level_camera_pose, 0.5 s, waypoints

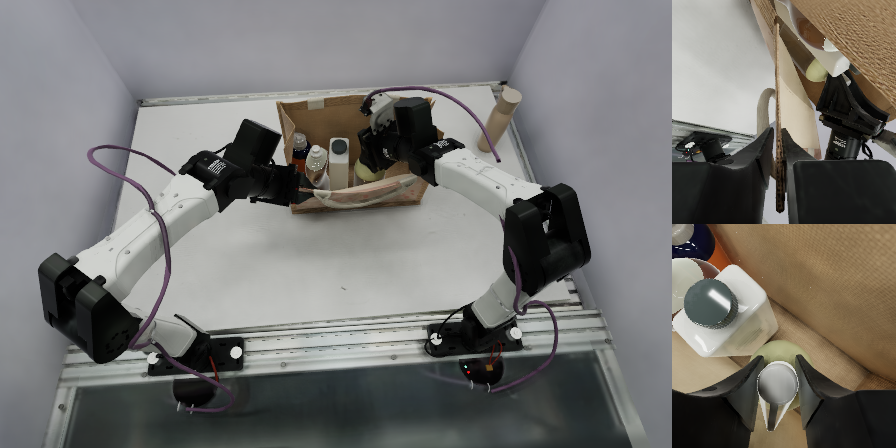R 71 716 560, -56 56 60, 74 1 67, 33. L -60 657 420, 39 82 42, 17 -52 84, 6. Camera 866, 0 89 46, 100 1 0
R518679390444556560574501567033 L485664355539582542517448584006

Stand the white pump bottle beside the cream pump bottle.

R521634391447553566578500562000 L485664355539582542518448583000
